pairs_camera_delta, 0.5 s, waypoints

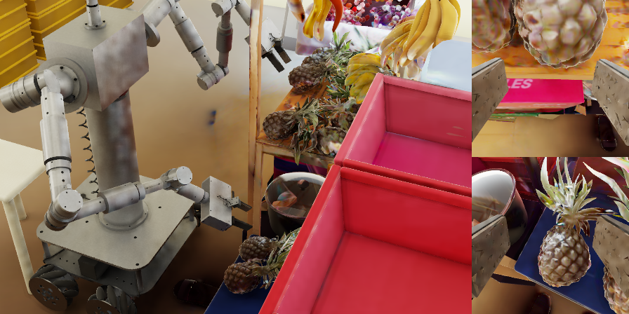R 33 189 1836, 77 40 49, 2 76 -65, 63. L 170 -335 2108, 60 76 24, -40 55 -74, 62. Camera 1849, 0 -81 -59

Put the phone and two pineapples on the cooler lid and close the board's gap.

R: rotation rx=+0.0 ry=+0.0 rz=-0.1 grip=-1 | L: position x=+85 y=-23 z=-88 rotation rx=-1.0 ry=+1.7 rz=-2.3 grip=+1
